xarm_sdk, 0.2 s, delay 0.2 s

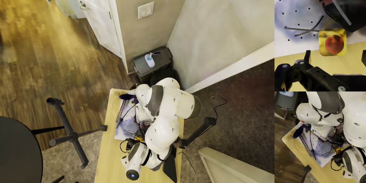R -298 43 101, 27 -3 -96, -19 -98 -2, 88. Camera -108 66 1208, 19 3 -98, 13 -99 0
arm.set_servo_cartesian([-298.2, 42.8, 101.0, -178.5, -15.5, -11.5])
arm.set_gripper_position(850)

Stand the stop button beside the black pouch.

arm.set_servo_cartesian([-310.6, 34.7, 94.7, -180.6, -15.2, -7.7])
